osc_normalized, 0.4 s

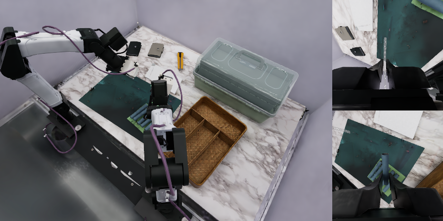R 289 -9 94, 51 56 -66, 52 -80 -28, 17. L 313 212 147, 37 -16 -91, -91 -23 -33, 6. Camera -58 -349 831, 41 32 -85, 62 -79 0

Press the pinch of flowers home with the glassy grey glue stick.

[-0.136, -0.111, -0.045, -0.223, 0.235, -0.312, 0.76, -0.096, 0.111, -0.210, -0.348, 0.054, 0.287, 1.00]
